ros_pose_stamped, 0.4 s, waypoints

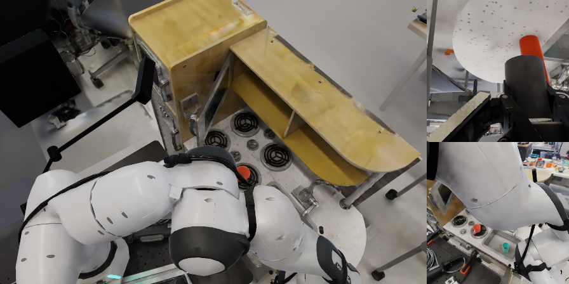R 565 -351 108, 68 22 -70, -30 95 1, 37. Camera 181 -303 1152, 27 42 -86, 84 -54 0
pose: {position: {x: 0.5655, y: -0.3507, z: 0.1082}, orientation: {x: -0.138, y: 0.911, z: 0.064, w: 0.384}}
gripper: {position: 0.0369}

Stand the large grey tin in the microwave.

pose: {position: {x: 0.5727, y: -0.2147, z: 0.2105}, orientation: {x: -0.178, y: 0.904, z: 0.078, w: 0.381}}
gripper: {position: 0.0000}
